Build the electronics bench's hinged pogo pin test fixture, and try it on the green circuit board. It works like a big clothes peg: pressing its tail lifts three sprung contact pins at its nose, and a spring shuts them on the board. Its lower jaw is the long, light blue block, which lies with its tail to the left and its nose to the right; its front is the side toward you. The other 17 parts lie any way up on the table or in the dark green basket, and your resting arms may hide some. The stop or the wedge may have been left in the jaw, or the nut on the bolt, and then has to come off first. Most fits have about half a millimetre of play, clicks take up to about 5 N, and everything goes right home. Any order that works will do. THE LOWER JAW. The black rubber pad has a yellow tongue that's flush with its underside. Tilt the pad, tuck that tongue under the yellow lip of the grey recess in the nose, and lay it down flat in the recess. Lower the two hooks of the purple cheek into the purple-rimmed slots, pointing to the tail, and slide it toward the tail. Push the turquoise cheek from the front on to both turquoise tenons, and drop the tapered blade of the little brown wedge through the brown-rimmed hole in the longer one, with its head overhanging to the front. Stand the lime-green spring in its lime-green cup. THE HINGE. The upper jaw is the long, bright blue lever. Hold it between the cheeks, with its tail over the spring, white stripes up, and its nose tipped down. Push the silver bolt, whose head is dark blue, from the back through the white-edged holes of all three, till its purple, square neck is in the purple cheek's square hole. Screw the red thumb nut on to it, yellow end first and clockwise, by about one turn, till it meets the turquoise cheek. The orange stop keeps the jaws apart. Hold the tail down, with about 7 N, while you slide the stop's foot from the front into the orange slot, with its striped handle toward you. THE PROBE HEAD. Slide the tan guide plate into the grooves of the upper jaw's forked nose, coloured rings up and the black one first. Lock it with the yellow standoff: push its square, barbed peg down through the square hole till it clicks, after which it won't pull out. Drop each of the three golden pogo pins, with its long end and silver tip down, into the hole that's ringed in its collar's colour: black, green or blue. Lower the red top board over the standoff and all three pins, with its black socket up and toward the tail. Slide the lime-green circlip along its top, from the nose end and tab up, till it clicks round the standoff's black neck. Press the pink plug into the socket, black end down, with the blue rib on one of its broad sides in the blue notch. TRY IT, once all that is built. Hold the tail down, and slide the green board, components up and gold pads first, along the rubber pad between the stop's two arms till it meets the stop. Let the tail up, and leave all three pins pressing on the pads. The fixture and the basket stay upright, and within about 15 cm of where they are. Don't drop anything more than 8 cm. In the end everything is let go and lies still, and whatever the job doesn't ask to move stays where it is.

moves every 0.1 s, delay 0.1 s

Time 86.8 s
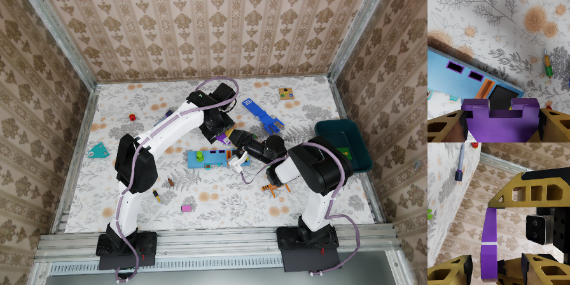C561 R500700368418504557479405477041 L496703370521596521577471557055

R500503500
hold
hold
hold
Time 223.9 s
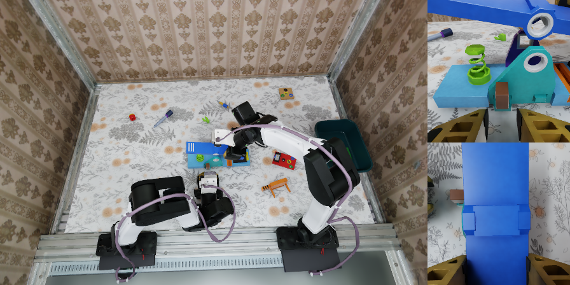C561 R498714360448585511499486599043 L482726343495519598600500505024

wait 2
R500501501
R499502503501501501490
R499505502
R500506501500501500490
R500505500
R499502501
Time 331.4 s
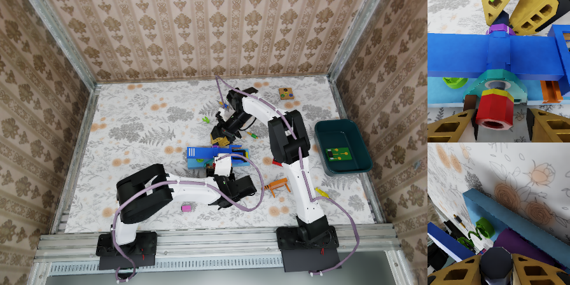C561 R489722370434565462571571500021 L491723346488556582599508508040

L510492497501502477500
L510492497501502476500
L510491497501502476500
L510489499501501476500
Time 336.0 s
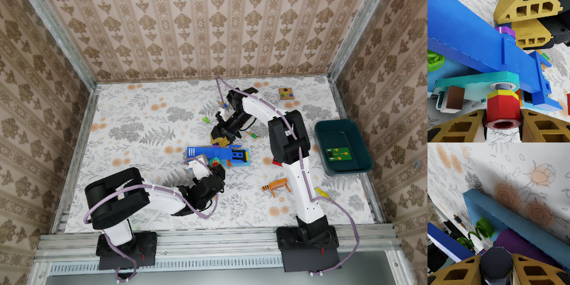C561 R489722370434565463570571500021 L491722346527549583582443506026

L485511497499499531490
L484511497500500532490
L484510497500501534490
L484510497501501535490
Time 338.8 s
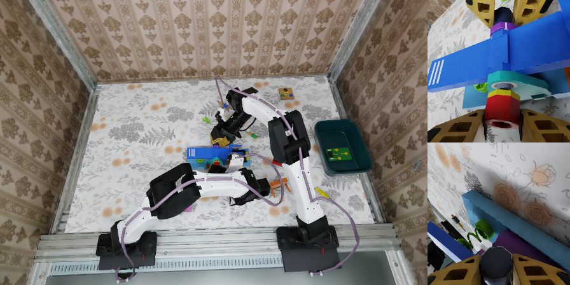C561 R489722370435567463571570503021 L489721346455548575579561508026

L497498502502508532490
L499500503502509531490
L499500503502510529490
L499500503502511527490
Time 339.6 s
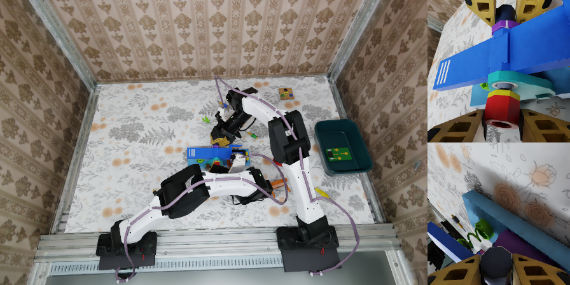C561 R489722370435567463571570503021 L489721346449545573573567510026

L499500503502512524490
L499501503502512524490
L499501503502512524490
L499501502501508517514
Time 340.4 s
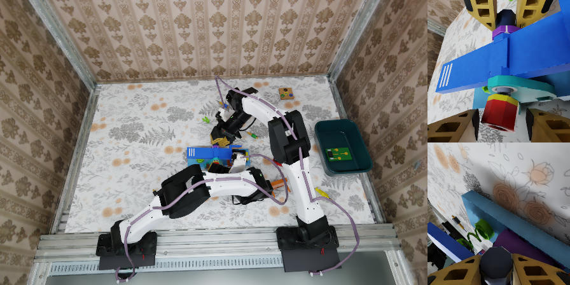C561 R489722369435567463572570500021 L489721346449543575572568509039

L509509497501499486500
L508507496502499483500
L508506496502500481500
L508507496501500482500
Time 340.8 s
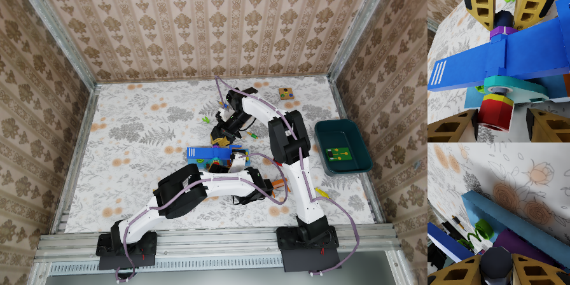C561 R489722369435567463572570501021 L490721346455547575580558512040

L508507496501500482500
L507507496500501484500
L507508496500501484500
L507508496500502484500
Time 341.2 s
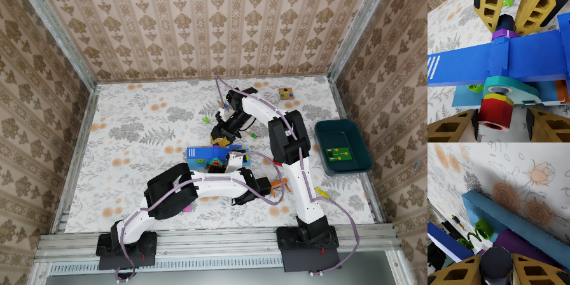C561 R489722369435567463571570501021 L491720346463552577589543514040

L507508496500502484500
L508508496499502484500
L508508497499502484500
L507508497499502484500
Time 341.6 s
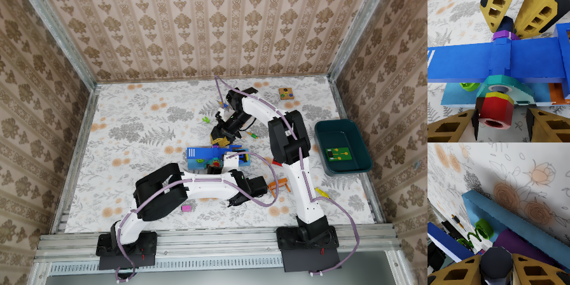C561 R489722369435567463571570502021 L491720345472555579595528514040

L507507498499502484500
L508507498499502484500
L508507498499502484500
L508507498499502483500
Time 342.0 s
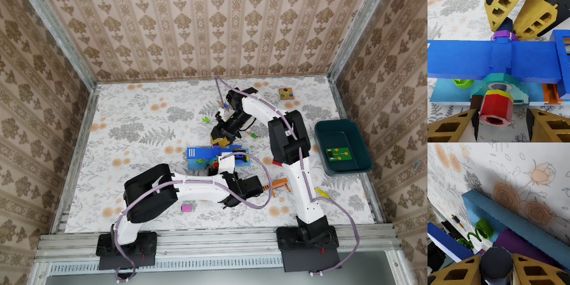C561 R489722369435567463571570502021 L491720345480556580598515514040

L509507498499503483500
L509506499499503483500
L509506499499503484500
L509505499499503484500
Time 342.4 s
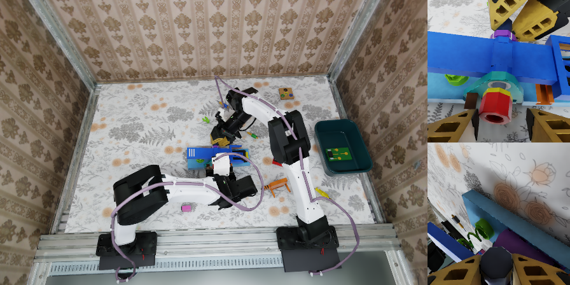C561 R489722369435567463571570502021 L491720345489557581599500513040

L510505500500503483500
L510504500500503483500
L510503500500503483500
L509501500500503483500
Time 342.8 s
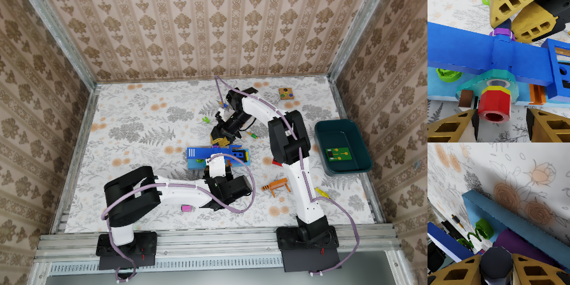C561 R489722369435567463571570502021 L491720345498557582598486513040

L509501501500504483500
L509500501501504483500
L509500501501504483500
L509499501501503483500
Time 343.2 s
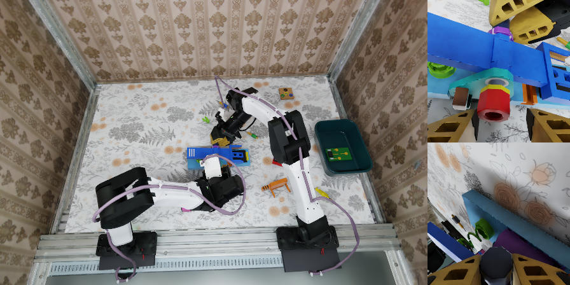C561 R489722369435566463571570502021 L492720344507556583595471511040

L509498502501503483500
L509497502501503483500
L509497502502503482500
L508496502502503482500
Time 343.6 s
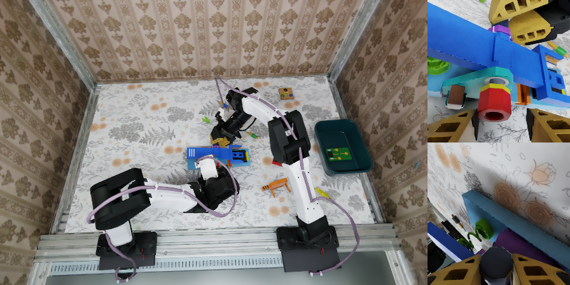C561 R489722369435566463571570502021 L492720345515553583591459509040

L508495502502503482500
L508494503502503482500
L508493503502503482500
L508493503502503482500
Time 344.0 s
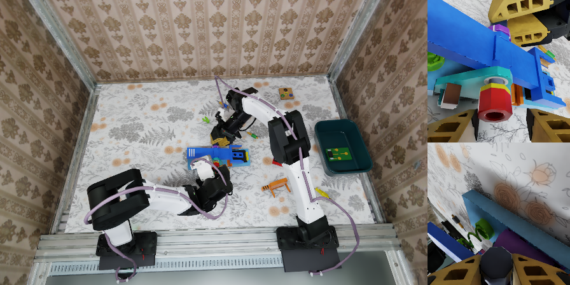C561 R489722369435566463571570502021 L492721345523549584585447507040

L507493502502503481500
L505495502501502483500
L503497502501502485500
L503497502500502488500
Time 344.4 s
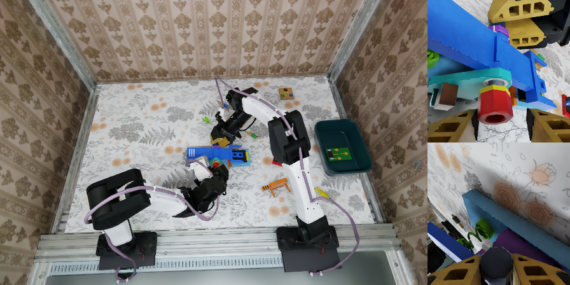C561 R489722369435566463571570502021 L492720345530545584578437506040

L503498502501502488500
L504498501501502487500
L502501502500502488500
L501504503500501490500
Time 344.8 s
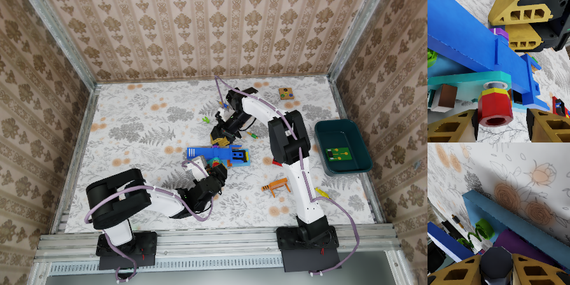C561 R489722369435566463571570502021 L492720345534542584572431505040

L499506503499501492500
L500508502499501494500
L501508501499501496500
L501509500
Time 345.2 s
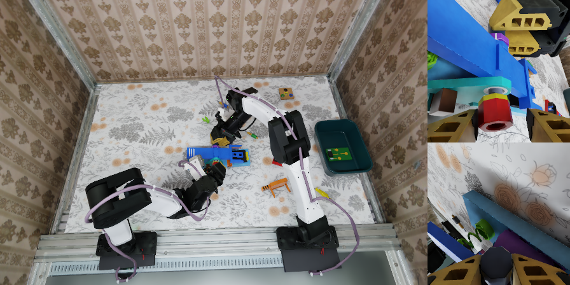C561 R489722370435566463571570502021 L491719346536540584568427505040

L502509500
L502510500
L501510500
L501508499
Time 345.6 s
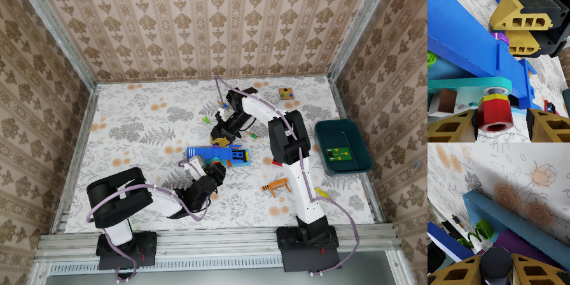C561 R489722370435566463571570502021 L491720347537539584567426505040

L500505499
L500503499
L500502500
L499503500
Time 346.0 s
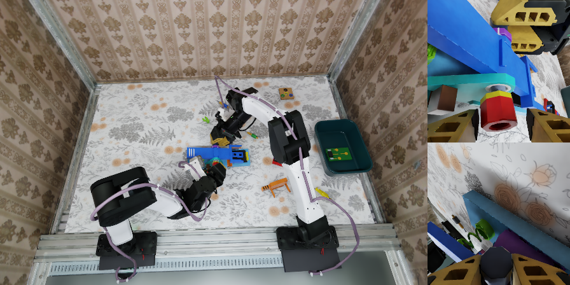C561 R489722370435566463571570502021 L492721346538539584566425504040

L498502500
L499502500
L499502500
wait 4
L499500500500500501472
L499500500500500501472
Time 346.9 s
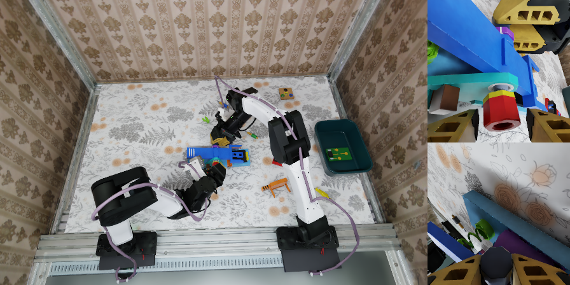C561 R489722370435566463571570502021 L491721346538539584567426505027

L500500500500500501485
L500500500500500500486
L500500500500500500486
L500500500500500500486
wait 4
L494507498499499509490
L489514497497499517490
L489514496497499523490
L488513496497499527490
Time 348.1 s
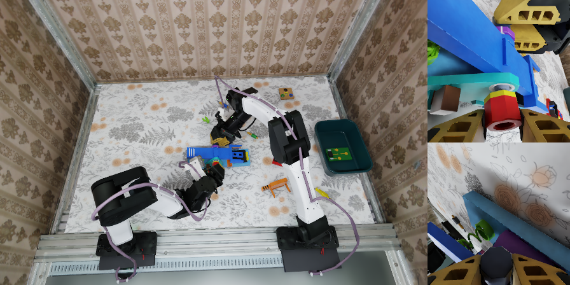C561 R489722370435566463571571503021 L491722347536541584569427506026

L500500500500500500490
L500500500500500500490
L500501498
hold
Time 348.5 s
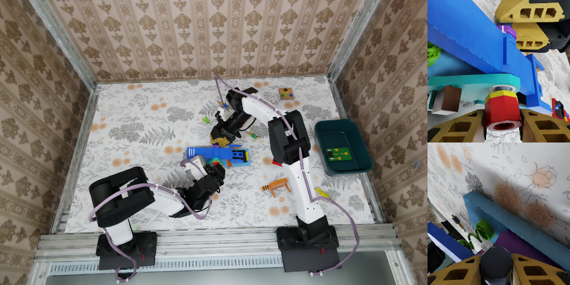C561 R489722370435566463571571503021 L491722347535543583571429507026

hold
L500501499500500501514
L501501499500500501514
L500501499500500501511
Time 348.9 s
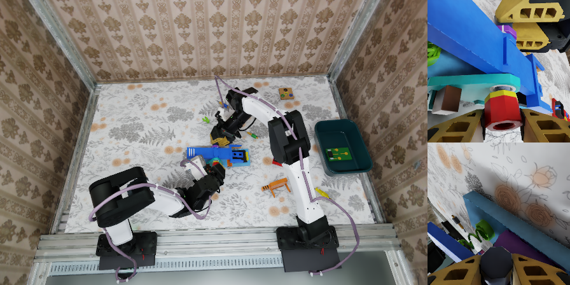C561 R489722370435566463571571502021 L491722347535543583570429507039

hold
hold
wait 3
L504493499502500493500
L508486498503500486500
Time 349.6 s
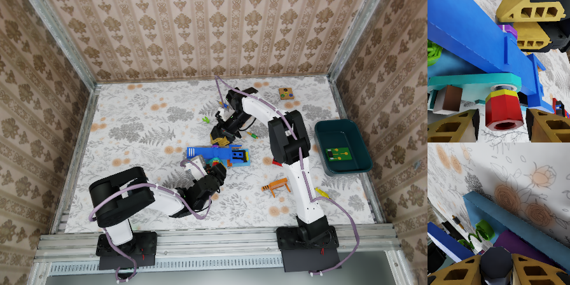C561 R489722370435566463571570502021 L491722347535543583571430507039

L508485498504501482500
L509485496503501480500
L508486496503502479500
L509486495503502479500
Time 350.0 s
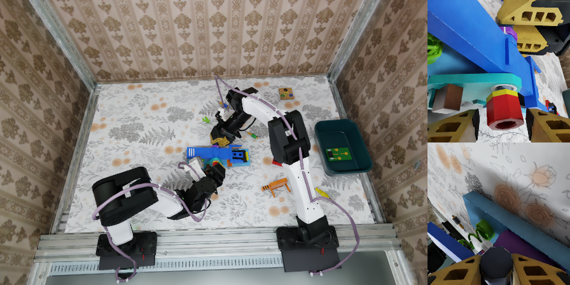C561 R489722370435566463571570502021 L491722346538538584563423506039

L509485495503503479500
L509484496503503479500
L509483496503503479500
L509483497502503479500
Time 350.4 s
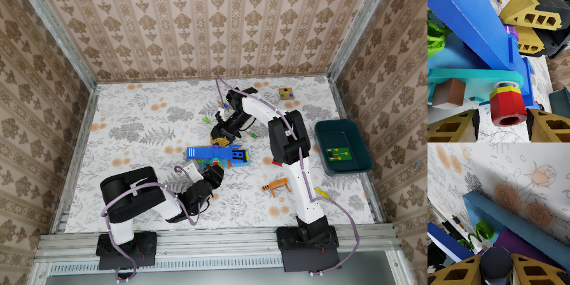C561 R489722370435566463571570502021 L491722346542532585554416505039

L508483497502503479500
L507483498503503479500
L505484498503502479500
L505484498503502480500
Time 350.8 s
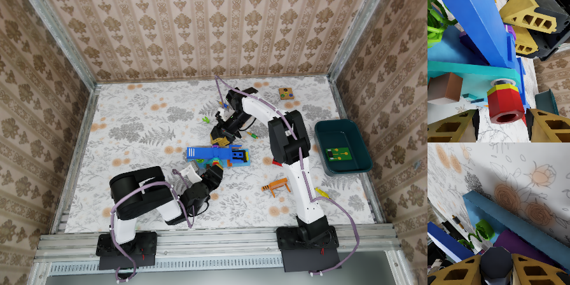C561 R489722370435566463571570502021 L491722345545526585543410504039

L505481498503503479500
L505480499503503479500
L505481499501503480500
L505482499501502484500
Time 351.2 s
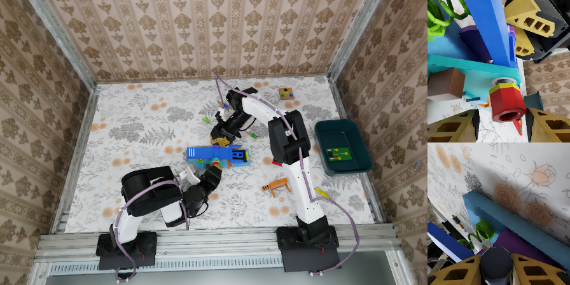C561 R489722370435566463571570502021 L492721345548519586532405503039

L504483499501502487500
L503487499501502491500
L502489499501502492500
L502490499501502493500
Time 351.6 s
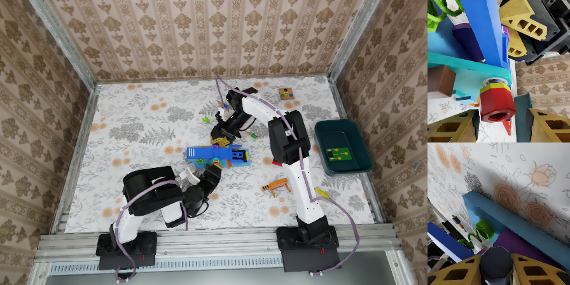C561 R489722370435566463571570502021 L492719345549517586527404504039

L502490499501502494500
L502491499501502495500
L502491500501502495500
L502492500502502496500
